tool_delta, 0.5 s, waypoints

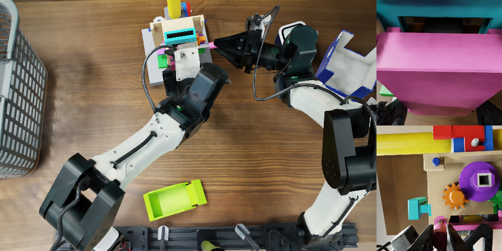R 72 676 406, -96 2 28, 1 100 -4, 13. L -14 728 375, -15 52 84, 98 -1 18, 61. Camera 903, 0 96 29, 100 0 0

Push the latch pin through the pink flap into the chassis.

R490500520500500502487 L509497501501502499497
